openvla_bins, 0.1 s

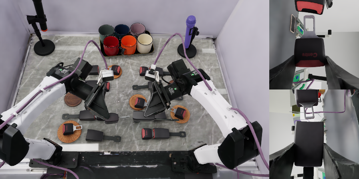R 43 80 723, -92 37 -11, 0 27 96, 49. L -93 89 708, 87 49 -6, 11 -31 -94, 51. Camera 963, 6 -49 -87

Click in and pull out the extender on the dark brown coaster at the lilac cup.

125 127 136 136 130 127 14 124 124 137 139 126 123 24
